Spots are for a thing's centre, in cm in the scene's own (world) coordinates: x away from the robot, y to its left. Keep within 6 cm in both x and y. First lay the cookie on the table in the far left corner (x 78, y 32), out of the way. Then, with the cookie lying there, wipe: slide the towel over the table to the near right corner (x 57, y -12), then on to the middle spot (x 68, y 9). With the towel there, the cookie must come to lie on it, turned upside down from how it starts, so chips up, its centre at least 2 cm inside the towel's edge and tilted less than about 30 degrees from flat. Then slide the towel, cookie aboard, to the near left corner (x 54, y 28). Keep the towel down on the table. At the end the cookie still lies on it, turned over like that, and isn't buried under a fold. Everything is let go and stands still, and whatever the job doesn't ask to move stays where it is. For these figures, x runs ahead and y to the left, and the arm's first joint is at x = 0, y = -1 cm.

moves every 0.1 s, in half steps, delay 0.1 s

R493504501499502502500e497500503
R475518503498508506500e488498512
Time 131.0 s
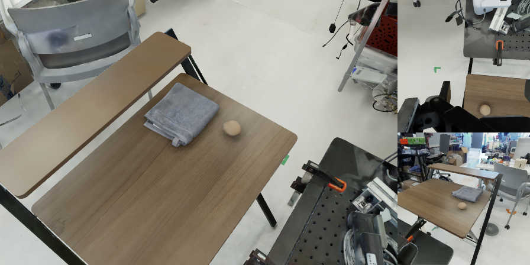C555 R578578365526597498447512416090e629508270

R448540506495518511500e475498529
R413566511492532518500e457496545
R383592516488546523500e440498566
R359614521485560526500e422502582
R342630530480574526500e408510596
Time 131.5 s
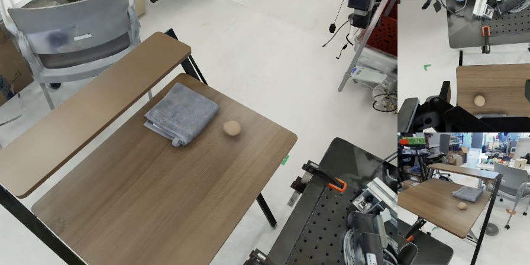C555 R566588365516598490434503425090e624508275

R333642536478586526500e395518606
R330652548476598522500e384530612
R336664560473610517500e378544616
R350674569471620512500e372558615
R367686579470628505500e369572612
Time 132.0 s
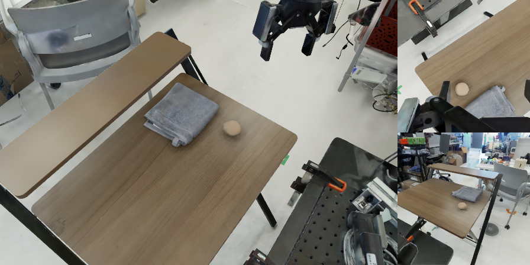C555 R536616369489596475405482473090e607512291

R390694586470632498500e370584604
R416700593471632492500e376594595
R444702593474632489500e382602585
R470700592476628486500e391606574
R496690587481620483500e402606563
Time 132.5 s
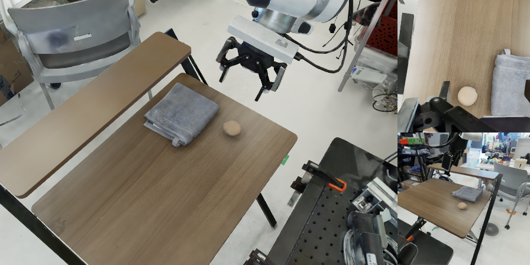C555 R520653381467591476418485555090e586525309

R514674580484610482500e414604551
R526652572488598482500e427596541
R531626561492584484500e440584529
R529596551495568487500e453568519
R517562537499548493500e467548512
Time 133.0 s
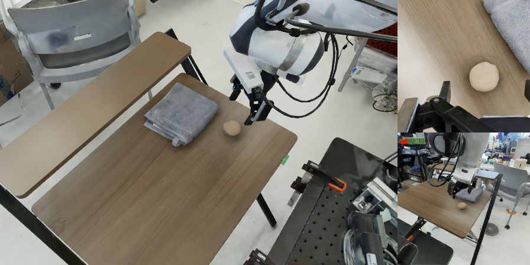C555 R525684392466593488466499594090e573541318

R506530528500528496500e479528504
R495508522501516498500
R492496518502510501500
R492494514502506501500
R495496511
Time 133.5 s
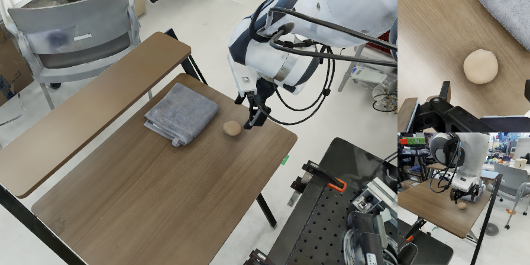C555 R527690395467594492480501598090e569546319

R496496509
R497498507
R496500505
hold
hold
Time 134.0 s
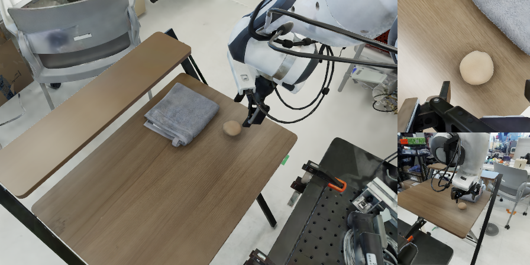C555 R527689396466594493482501598090e569546319

hold
hold
hold
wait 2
R494520493
R488538486
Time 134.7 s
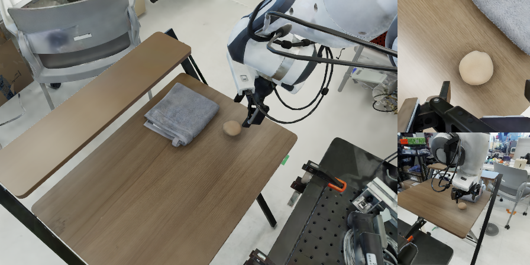C555 R527690396467594493482501598090e569547319

R489542485
R485548485
R483544489
R483538493
R484530496
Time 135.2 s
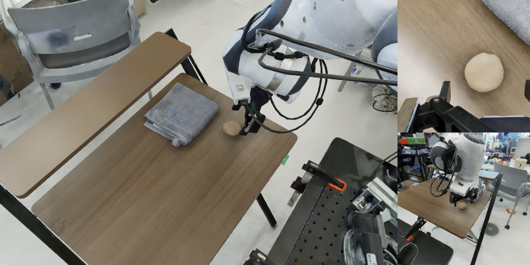C555 R525697394468594493484501599090e566551320

R486524496
R488520497
R487518499
R487520499
R487520499
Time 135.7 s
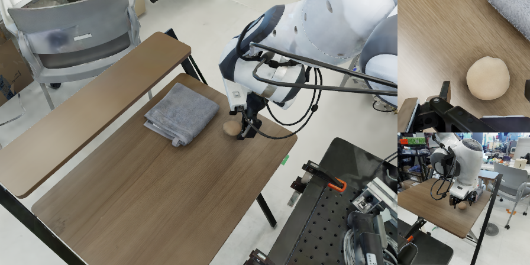C555 R524701393468594493484501599090e565554321

R490518498
R492512499
R494506500
R494502500502496505460
R494500500502498505460
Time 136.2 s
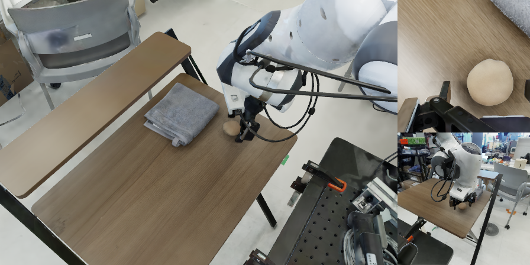C555 R523703393468595494483501599088e564556321

R496500500501498503460
R500498500499498502460
R500498500499498502460
R500498500500500500460
R501498498500500500460
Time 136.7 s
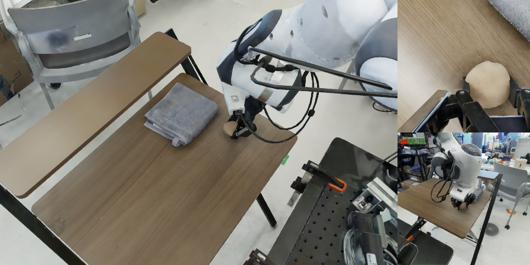C555 R522704393466594494482500598046e565557322

R502498494498500499460
R502498494498500499460
R502498496498500499460
R502498496
R502498496
R502498496
R502498496
R502498496
R502498496
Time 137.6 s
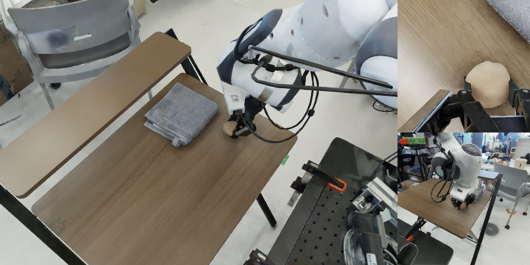C555 R522704393466594494482500598044e565557322

R502498496
R502498496
R502498496
R502498496
R502498496
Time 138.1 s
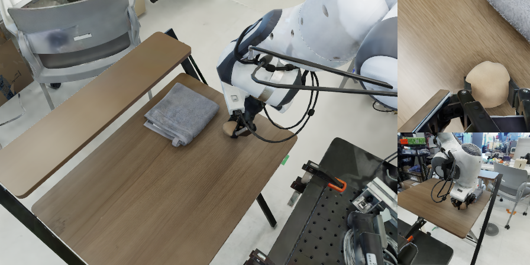C555 R522704393466594494482500598044e565556322

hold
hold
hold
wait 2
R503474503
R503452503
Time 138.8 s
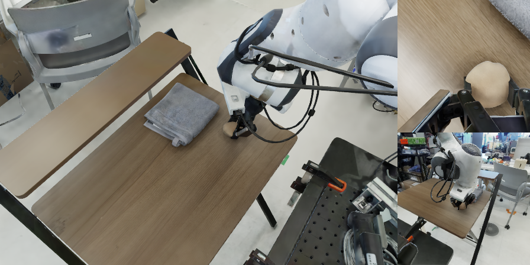C555 R522704392466594493482501598044e565555322

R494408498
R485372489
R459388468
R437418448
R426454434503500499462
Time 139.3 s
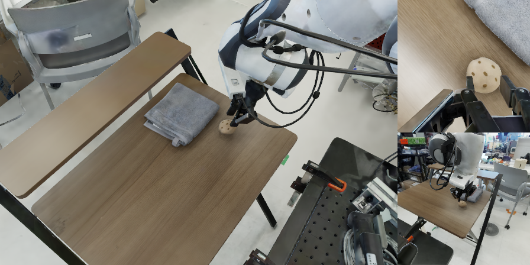C555 R520688392466594493482501598034e567547317

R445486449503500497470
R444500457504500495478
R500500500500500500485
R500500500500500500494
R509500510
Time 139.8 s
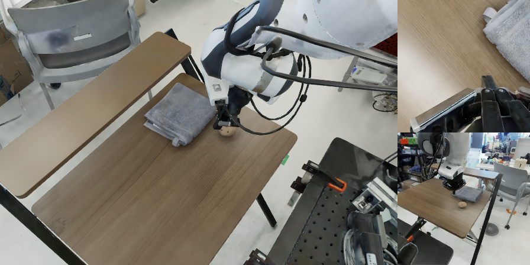C555 R510684382466594491481503598000e566543311

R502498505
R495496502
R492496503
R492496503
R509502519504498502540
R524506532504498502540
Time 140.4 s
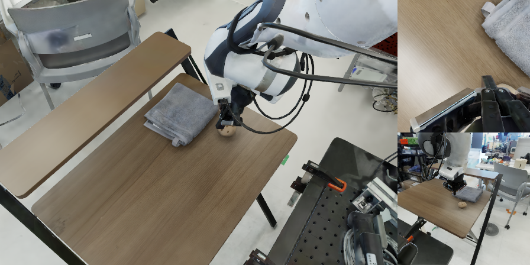C555 R512685383466594490482504598002e566543312

R535510541506498500540
R532510537506498500540
R529514534504498500540
R523516529504498500540
R519518527504498500540
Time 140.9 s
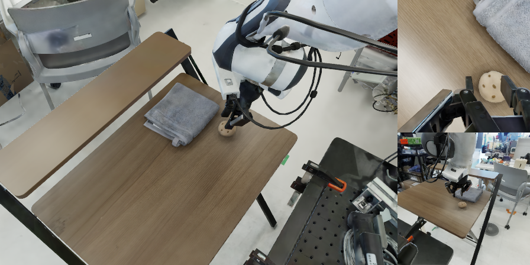C555 R517685388466594492482502598044e568543314

R518518525504498500540
R516520524504498500531
R516520524504498500522
R513522525504498500513
R513522525
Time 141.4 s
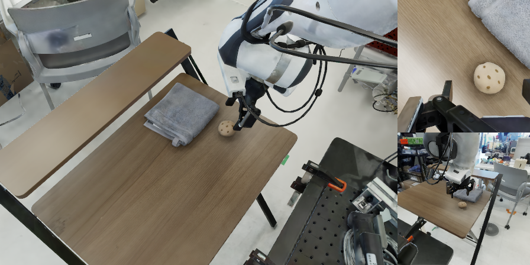C555 R520685390466594493482501598087e569543315

R510520524
R505518519
R499518517
R498516516
R496516514
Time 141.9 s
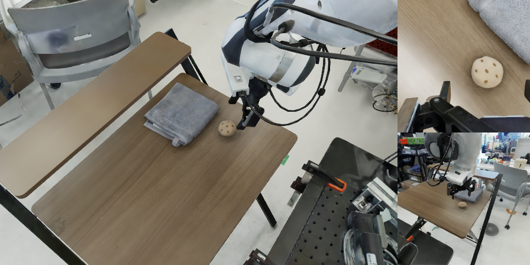C555 R522686391466594493482501598089e569543316

R496516516
R496516516
R494512515
R495508511
R495504507
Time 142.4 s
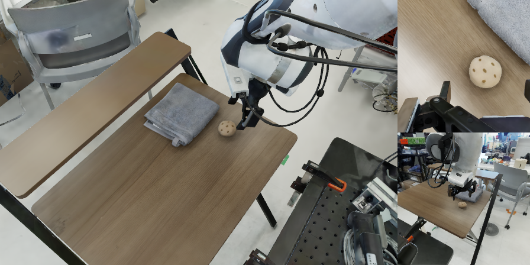C555 R522688392466594494481500598089e568545317

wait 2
R501496498
R502496496
R502496496
R502496496
R502496496
R502496496
R502496496
R502496496
R502496496
R502496496
R502496496
R502496496
R502496496
R502498496
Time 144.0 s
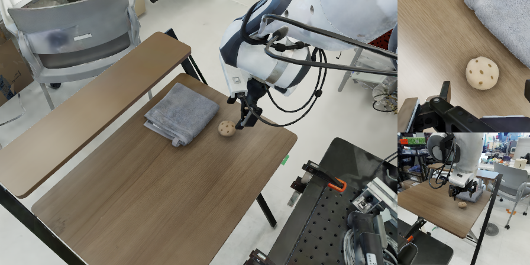C555 R522688393466594494481499598089e568546317

hold
hold
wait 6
R496526505
R491546507
R491550507
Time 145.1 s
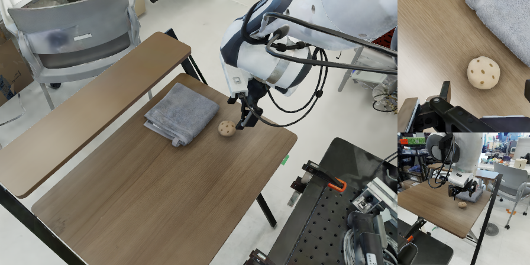C555 R522688393466594494481499598089e568546317

R487560510
R483562515
R480560518
R481552520
R481546520
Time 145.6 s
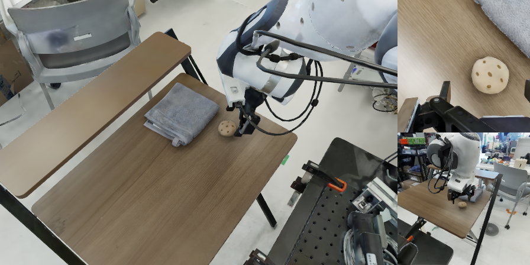C555 R521695391467594494482500598089e566550318

R483542521
R483538519
R484538517
R482538516
R485536515
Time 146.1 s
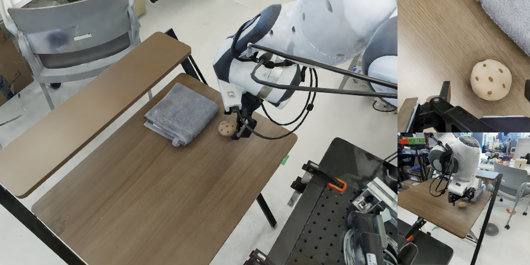C555 R520699392467594494481500598089e564553319

R485532515
R487526516
R489522515501500503460
R489520515501500503460
R489520515500500504460
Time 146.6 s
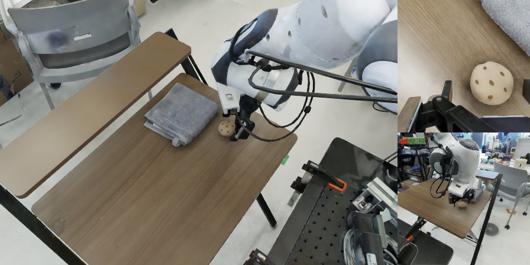C555 R519701392468594494481500598081e563555320

R490520513498500504460
R493518512499500502460
R496514509499500502460
R498508506500500500460
R500508500500500500460
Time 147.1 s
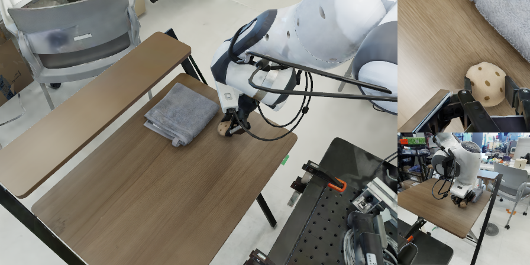C555 R518702394466594495482499598043e564557321

R502506496500500500460
R502506494498500499460
R502506494
R502506494
R502506494
R502506494
R502506494
R502506494
R502506494
R502506494
R502506494
R502506494
R502506494
R502506494
R502484494
R504460495
R498416488
R494374482
